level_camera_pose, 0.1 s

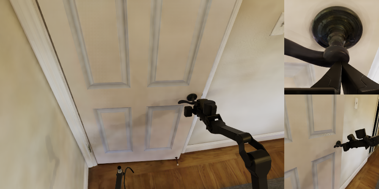R 338 832 738, -11 37 92, 99 -1 13, 0. Camera 948, 1 71 70, 100 -1 0
R585708435489537592599499513000

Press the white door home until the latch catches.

R584707441489536593599499512000
